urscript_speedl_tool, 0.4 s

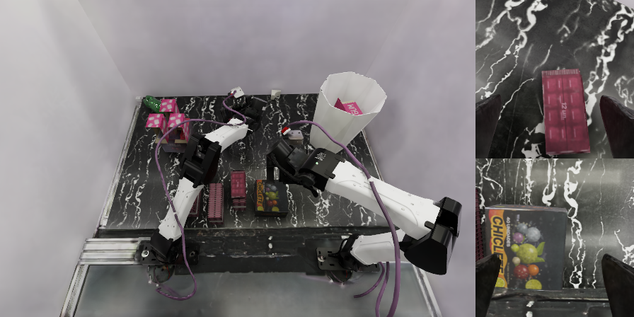R 144 664 334, 0 80 60, 100 -1 2, 92. L -40 760 683, -50 36 79, 85 0 53, 92. Camera 850, -2 86 51, 100 2 0

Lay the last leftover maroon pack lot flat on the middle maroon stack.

speedl(in_tool([0.000, 0.000, 0.000, 0.00, 0.00, 0.00]), a=5) # right
rq_move(0) # right
speedl(in_tool([-0.001, 0.026, 0.012, 0.04, 0.04, -0.01]), a=5) # left
rq_move(1) # left
